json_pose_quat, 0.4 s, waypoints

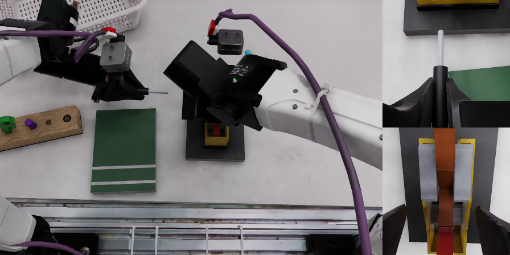R 271 -24 88, 54 0 -84, -3 -100 -3, 74. L 306 128 89, -5 -90 -43, -100 5 1, 14. Camera -3 17 690, 36 1 -93, 1 -100 -1
{"right": {"position": [0.271, -0.024, 0.088], "rotation": [0.009, -0.959, 0.021, -0.283], "gripper": 0.074}, "left": {"position": [0.306, 0.128, 0.089], "rotation": [0.389, 0.583, -0.613, 0.364], "gripper": 0.014}}

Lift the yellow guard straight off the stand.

{"right": {"position": [0.273, -0.029, 0.082], "rotation": [-0.001, -0.960, 0.016, -0.279]}, "left": {"rotation": [0.390, 0.583, -0.613, 0.365], "gripper": 0.000}}
